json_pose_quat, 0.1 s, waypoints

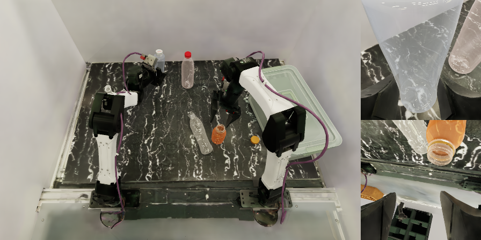R 269 -122 180, -18 30 -94, -15 -95 -27, 63. L 595 136 111, 81 -57 -12, -57 -82 2, 44. Camera -171 19 944, 50 2 -86, 0 -100 -2
{"right": {"position": [0.269, -0.122, 0.180], "rotation": [0.146, -0.982, 0.062, 0.100], "gripper": 0.063}, "left": {"position": [0.595, 0.136, 0.111], "rotation": [0.205, 0.717, -0.219, 0.629], "gripper": 0.044}}

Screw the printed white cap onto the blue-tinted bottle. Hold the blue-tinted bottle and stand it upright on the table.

{"right": {"position": [0.275, -0.128, 0.178], "rotation": [0.111, -0.990, 0.038, 0.073], "gripper": 0.064}, "left": {"position": [0.620, 0.128, 0.103], "rotation": [0.248, 0.679, -0.253, 0.643], "gripper": 0.000}}
